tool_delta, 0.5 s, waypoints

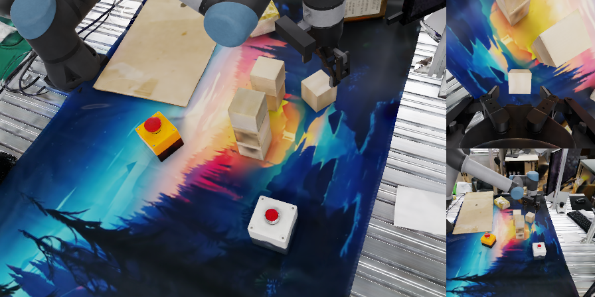R 94 671 588, 0 100 0, -52 0 85, 85. Camera 770, -15 84 52, 98 18 0

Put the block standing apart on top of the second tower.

R500501550500500500501
